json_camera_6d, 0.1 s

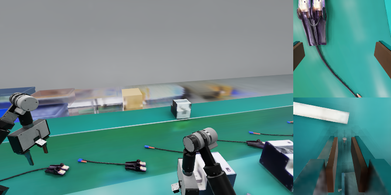R 155 433 576, 2 94 34, 3 -34 94, 12. L -514 282 666, 2 94 33, -17 33 -93, 70. Base. Camera 626, -2 -94 -34
{"right": {"position": [0.155, 0.433, 0.576], "rotation": [-1.000, 0.007, 0.029, 0.025, -0.338, 0.941], "gripper": 0.012}, "left": {"position": [-0.514, 0.282, 0.666], "rotation": [0.985, 0.038, -0.167, -0.170, 0.332, -0.928], "gripper": 0.070}, "base": [0.000, 0.000, 0.000]}

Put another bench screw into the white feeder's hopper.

{"right": {"position": [0.155, 0.437, 0.578], "rotation": [-1.000, 0.006, 0.028, 0.025, -0.340, 0.940], "gripper": 0.012}, "left": {"position": [-0.515, 0.282, 0.666], "rotation": [0.985, 0.039, -0.167, -0.170, 0.332, -0.928], "gripper": 0.069}, "base": [0.000, 0.000, 0.000]}
